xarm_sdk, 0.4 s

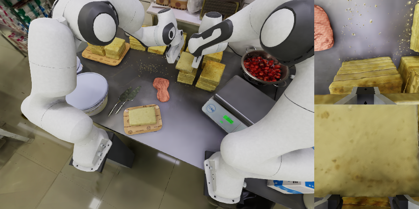R 562 -150 144, -1 2 -100, 98 -22 -1, 59. L 576 -31 140, -9 -36 -93, 98 -22 0, 0. Camera -124 -42 802, 46 10 -88, 19 -98 -2
right.set_servo_cartesian([562.0, -149.6, 144.0, -179.4, -1.2, 77.5])
right.set_gripper_position(647)
left.set_servo_cartesian([576.0, -30.7, 140.5, -179.7, 21.8, 77.3])
left.set_gripper_position(0)

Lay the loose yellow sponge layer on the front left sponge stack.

right.set_servo_cartesian([566.0, -158.6, 134.4, -179.7, -1.8, 78.0])
right.set_gripper_position(676)
left.set_servo_cartesian([576.6, -58.0, 129.3, -179.4, 22.5, 78.4])
